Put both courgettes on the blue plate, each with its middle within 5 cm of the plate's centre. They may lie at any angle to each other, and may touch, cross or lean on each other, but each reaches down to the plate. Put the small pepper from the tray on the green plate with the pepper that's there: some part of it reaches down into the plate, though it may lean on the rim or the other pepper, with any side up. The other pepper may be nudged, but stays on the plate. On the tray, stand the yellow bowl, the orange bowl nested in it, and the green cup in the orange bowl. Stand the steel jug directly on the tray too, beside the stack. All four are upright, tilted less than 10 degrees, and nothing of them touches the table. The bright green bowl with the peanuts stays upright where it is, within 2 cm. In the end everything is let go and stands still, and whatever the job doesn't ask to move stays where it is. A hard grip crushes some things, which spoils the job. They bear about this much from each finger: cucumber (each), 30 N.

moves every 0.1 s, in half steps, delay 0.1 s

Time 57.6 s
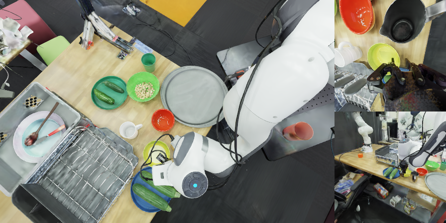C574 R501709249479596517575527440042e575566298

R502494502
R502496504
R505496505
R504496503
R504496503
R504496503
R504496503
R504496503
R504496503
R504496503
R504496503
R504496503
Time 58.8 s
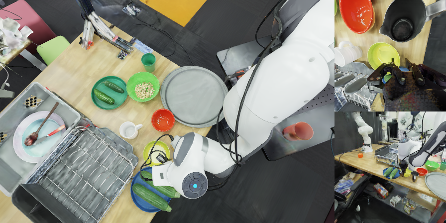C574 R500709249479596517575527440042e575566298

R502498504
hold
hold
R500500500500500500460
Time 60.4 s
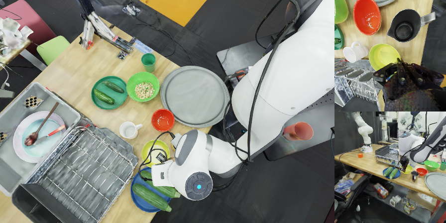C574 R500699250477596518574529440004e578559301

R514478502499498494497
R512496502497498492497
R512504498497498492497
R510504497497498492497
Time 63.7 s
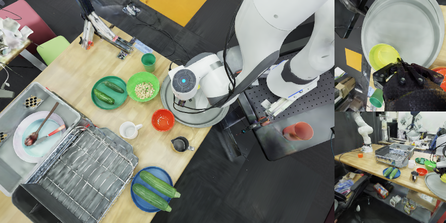C574 R524704327513596524464527411004e583544323

R471518498503504506497
R474510499501504506497
R476510499501504506497
R478510499501504506497
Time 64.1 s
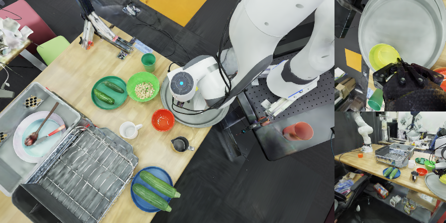C574 R523706327513596524463527411004e580547322

R482510500501502506497
R488510502
R494508503
R498504500
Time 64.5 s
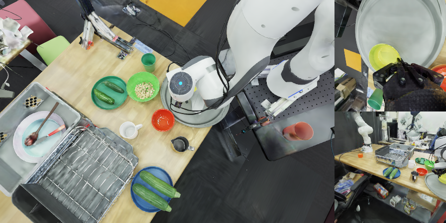C574 R521707327511596524461526412004e579548322

hold
hold
hold
R500496502
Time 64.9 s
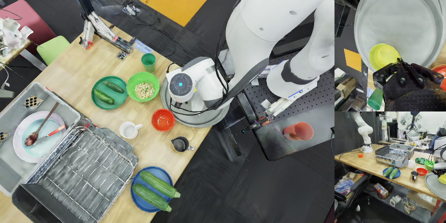C574 R521708327511596524461527412004e579548321

R501496504
R501496504
hold
hold
hold
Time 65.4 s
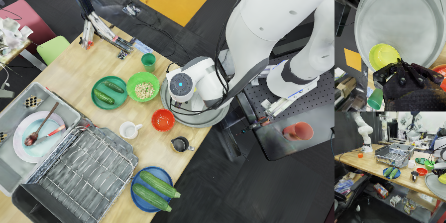C574 R520708327510596525462527412004e579548321

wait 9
R504500499
R504500499
R504500499500502498527
R502500500500502498527
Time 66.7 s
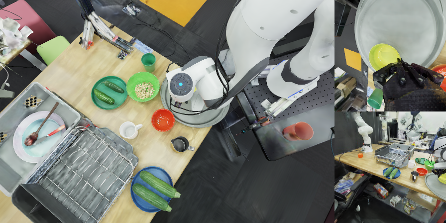C574 R520708327510596525462527412005e579548322

R502500500500500498525
R502500498500500498515
R502502498500500498506
R502500498
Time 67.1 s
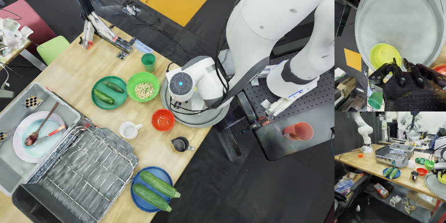C574 R520708327510596525461527412031e579548322

hold
hold
hold
hold
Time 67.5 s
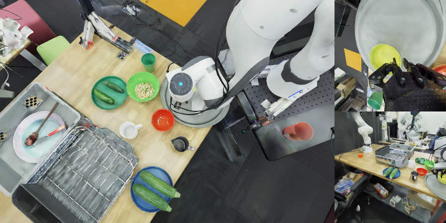C574 R521708327511596525462527412031e579548322

hold
hold
R498482496
R497462494
R487426477500496500507
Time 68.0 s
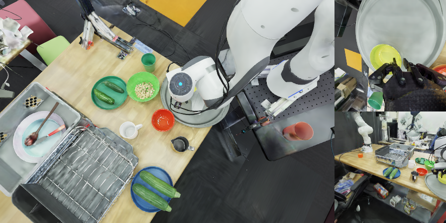C574 R521706327511596525462527412031e581546322

R481398462500492500507
R462394424500486500506
R448402392500480500500
R434434363500476500500
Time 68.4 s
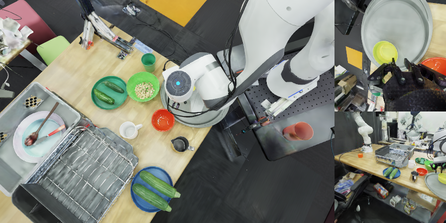C574 R517694322510596526465528411039e586542323

R426466348500476498500
R420496343500476498500
R412518344502476498500
R411534356501478496500
